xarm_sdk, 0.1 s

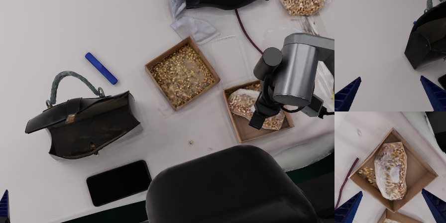R 243 -268 102, -7 -7 -100, -71 71 0, 102. L 240 408 198, 74 -33 -59, -40 -92 2, 103. Camera 140 18 1096, 15 -5 -99, -32 -95 0
right.set_servo_cartesian([242.7, -268.4, 102.4, -180.0, -5.7, -135.0])
right.set_gripper_position(839)
left.set_servo_cartesian([239.6, 408.0, 198.1, 178.5, -54.1, -22.1])
left.set_gripper_position(850)

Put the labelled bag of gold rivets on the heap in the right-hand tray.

finish()
